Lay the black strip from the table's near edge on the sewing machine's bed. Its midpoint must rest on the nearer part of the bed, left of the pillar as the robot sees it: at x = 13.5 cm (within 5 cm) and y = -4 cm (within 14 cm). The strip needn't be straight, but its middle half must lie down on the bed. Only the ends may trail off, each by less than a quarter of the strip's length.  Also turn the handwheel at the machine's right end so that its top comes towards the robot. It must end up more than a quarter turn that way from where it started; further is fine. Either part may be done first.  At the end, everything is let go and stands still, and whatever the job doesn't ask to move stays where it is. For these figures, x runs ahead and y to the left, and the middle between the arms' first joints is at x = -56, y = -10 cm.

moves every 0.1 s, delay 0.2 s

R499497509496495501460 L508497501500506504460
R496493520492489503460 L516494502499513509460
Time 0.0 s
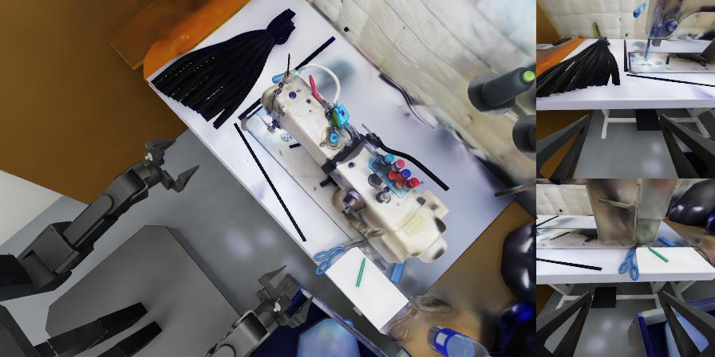C577 R515731232570538561566498425099e433726144 L439730318569538561567499426100e343727246

R500486526491486501460 L520487509501516510460
R500484528493486501477 L521488510502516510478
R498490526492487502493 L521496506500515511494
R497492526491486503500 L520499505500515512500
R498494527491486503500 L521498506500516511500
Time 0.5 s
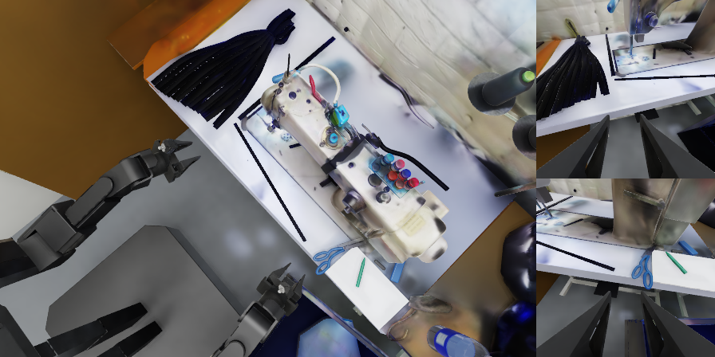C577 R513728240556551565579492439042e444725147 L447726319575549545548506413043e346724261

R500497525490487502500 L520499508500515511500
R497501526490487503500 L519502508500515512500
R497502526490487504500 L520503507500515512500
R498503526490487504500 L519504509500514513500
R500503525490487503500 L519505508500515512500
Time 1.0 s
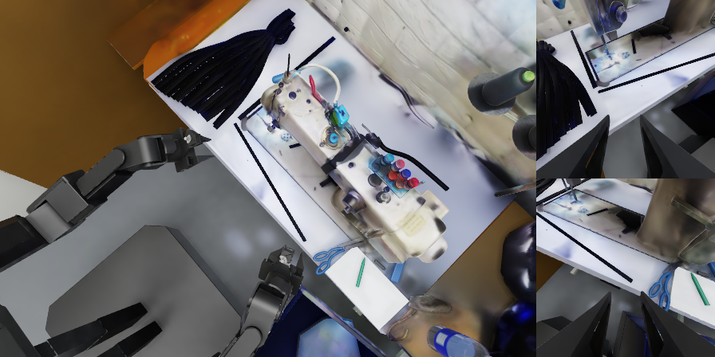C577 R511726253537565567591488461042e460721154 L458724320574564523520512403043e354717280

R499505524489487504500 L519506509500515512500
R499507524489487504500 L516510509499514513500
R499508524489487504500 L517510510499514513500
R499510523489487504500 L516511510499514513500
R498510524489487504500 L516512510499513513500
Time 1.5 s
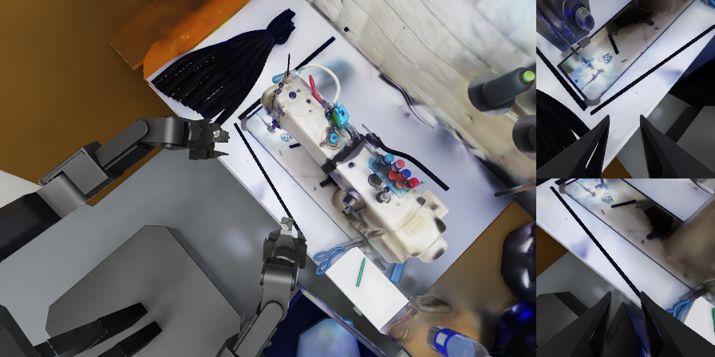C577 R509726265517577561598488487042e474714166 L469725321564577503490512401043e366706296

R497511524488488504500 L516513509499513513500
R495511525490488505500 L515514506498513513500
R493510523492490505500e520476526 L516512501498511511500
R496511517492493504500e517478521 L514510499498509508500
R498509508494495501500 L506509499499505506500
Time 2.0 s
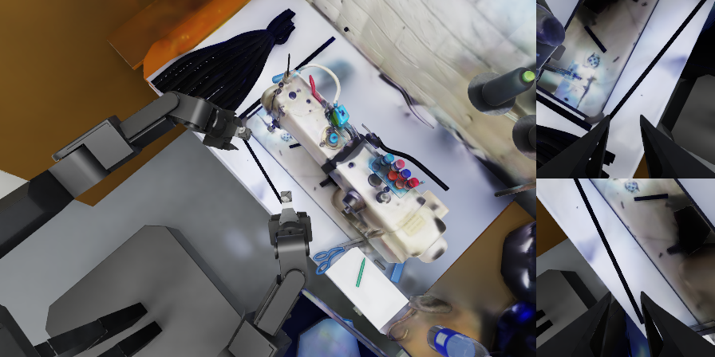C577 R508729275501587549599493511042e485705179 L477728325547588489463508407043e382691307

R499507505496497502500 L503510502500503506500
R496506507497496503500 L503509500500505505500
R496504511497495503500 L506507499500505505500
R495503512496495502500e510484515 L507504500500505505500
R495503511496496502500e510483514 L506506500500505506500
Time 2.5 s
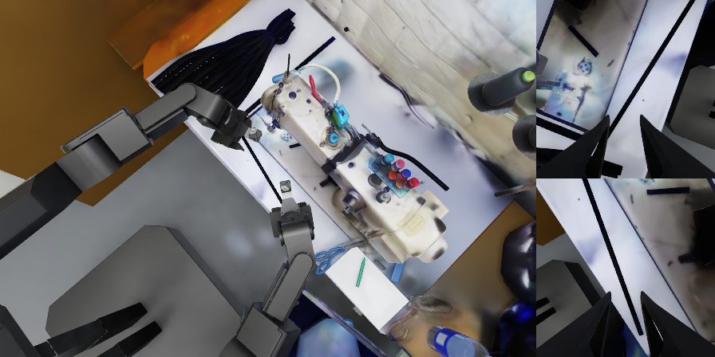C577 R508732279495591541598496520042e490698185 L480731326540590483454503411043e391683310

R498505508496496501500 L505507501500504506500
R499505505497498502500 L503505499500503504500
R496504504 L500504499500501503500
R494501505 L498505499
R495500504 L499504499
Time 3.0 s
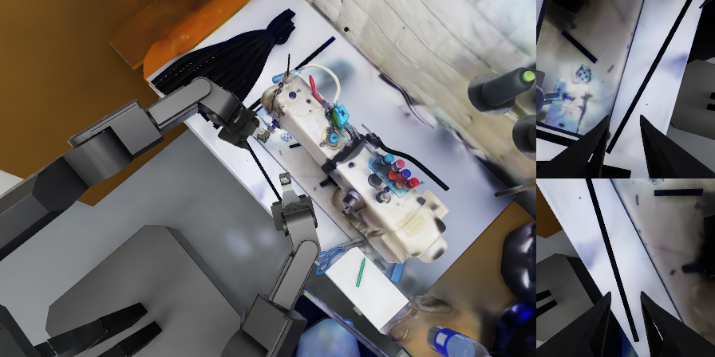C577 R508733282492593536597499525042e494693190 L484732326534592480448500414043e400674310

R496500504 L500503498
R495500504 L500502498
R497499503 L501500498
R498499502
hold
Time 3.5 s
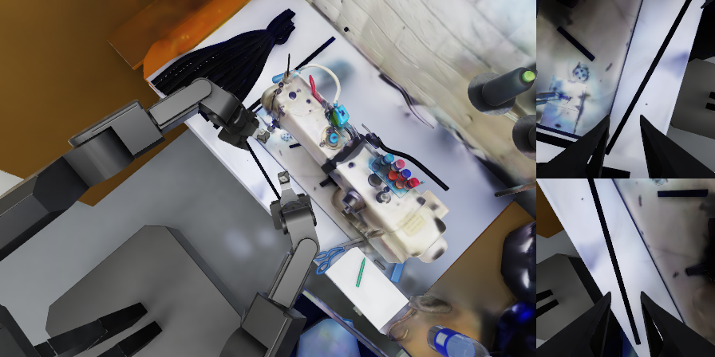C577 R507733283491593536597500526042e493692191 L483733326533592480448500415043e400674310

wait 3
R496506500 L497505498
R494511500 L495511496
R493514500 L495513496499500501500
R495517498498500501500 L493518496
R496519497 L495516498
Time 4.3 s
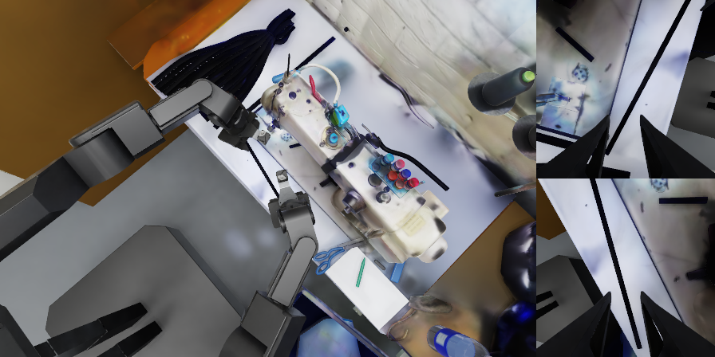C577 R506733284490592537596500527042e493692191 L483733325533592480447500415043e400674310

R498519497 L496517497
R498517497 L497515497
R497517497e501499501 L498515496499500502500
R497518497497500501500e500498502 L498515497
R500516496497500500500 L499513498498500502500
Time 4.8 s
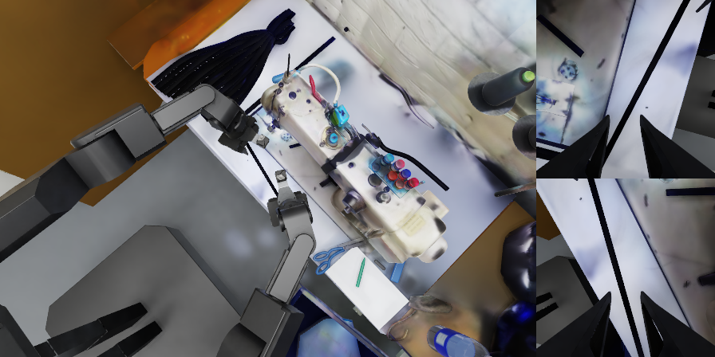C577 R505739285489592537597501526042e492692193 L482739324532593479447499415043e401674309

R503511495 L499509499e509494498
R502508494497501501500 L497508498
R502505494498501501465 L497509496498498501464
R502506495498501500465 L498510495498498500464
R501506495499501500478 L497510494498499500479
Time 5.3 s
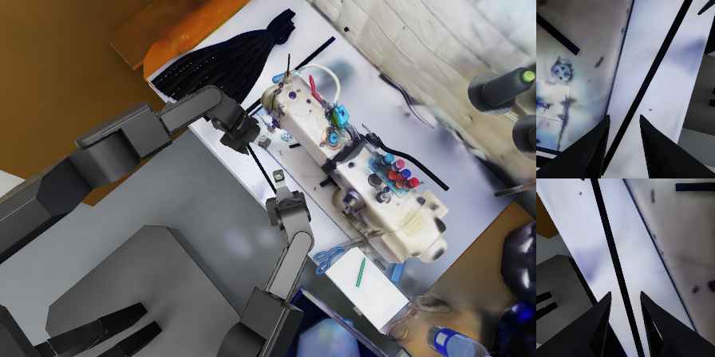C577 R504741285489593536596501527035e493692193 L483741325530593480446499416036e405671308

R500506495 L496510493
R500506495 L496511493e499503499
R500506495 L495512494e499503499
R499505496 L491512498
R499505496 L491510501
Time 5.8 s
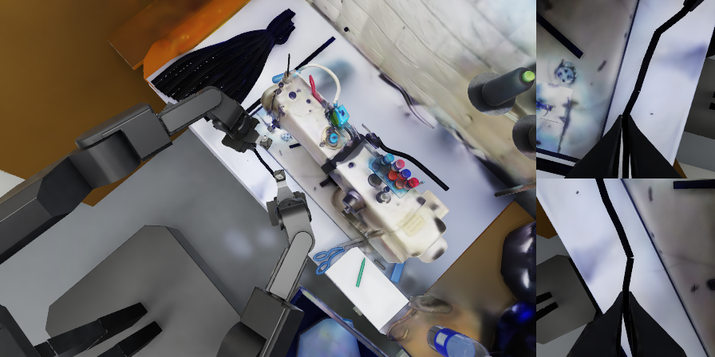C577 R505741285489593536596501526008e493692193 L485741324532592479447499415009e405671308

R499505496 L493510498
R499505496 L494509497
R500500500 L500500500500500500500
hold
hold
hold
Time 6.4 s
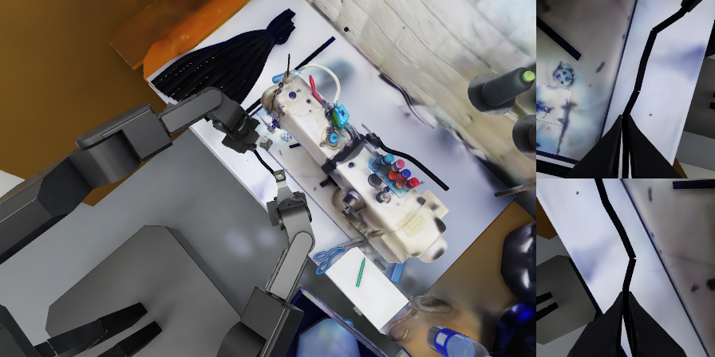C577 R505741285489593536596502526008e493692193 L485741324532593479446500416009e405672308

L499500502
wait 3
R507494503505498494500 L501495503505500494500
R512488506511496487500 L502490506510500488500
R517486509513495483500 L502490506511502483500
R518486509513494483500 L506486510512502483500
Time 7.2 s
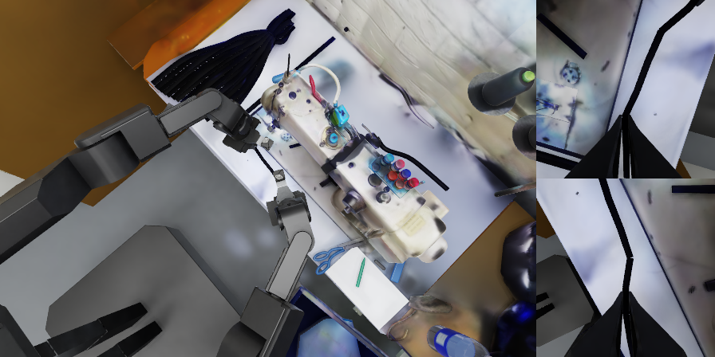C577 R506741286493592539596496528008e493692193 L485741325534593486447506415009e403673309

R519485513513494483500 L510484512514502484500
R521485514514494483500 L508487513514502484500
R521488513513494483500 L506494512513502485500
R521489512513495483500 L504498512512501486500
R515489507508497489500 L500498509507500492500
